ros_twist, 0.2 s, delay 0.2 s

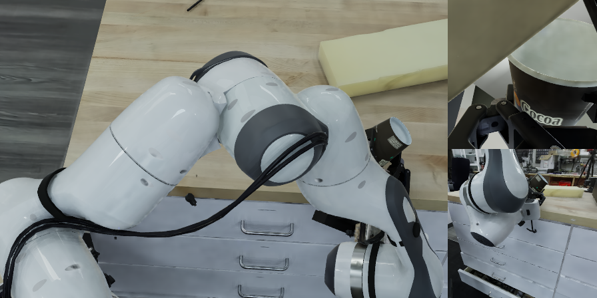R 627 -170 272, 84 46 28, -52 57 64, 73. Camera -206 -460 1298, 48 39 -79, 63 -78 0

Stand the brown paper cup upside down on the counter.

twist: {linear: {x: -0.018, y: 0.025, z: -0.031}, angular: {x: -0.83, y: -0.77, z: 0.01}}
gripper: {position: 0.072}
